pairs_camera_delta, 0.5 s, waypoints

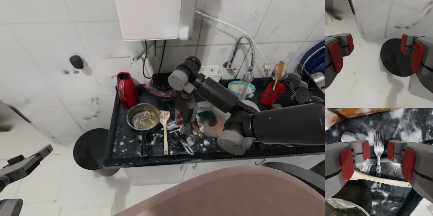R 104 110 860, 0 63 78, 28 75 -60, 45. L -635 228 779, -32 -9 94, 90 -34 27, 106. Base. Head -24 52. Camera 766, 0 -63 -78

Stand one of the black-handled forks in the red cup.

R: position x=+0 y=+9 z=+12 grip=-1 | L: position x=+0 y=+0 z=+0 rotation rx=+0.0 ry=+0.0 rz=+0.1 | base forward=+0 left=+0 turn_left=+0.0 | head pan=+0.1 tilt=+0.0
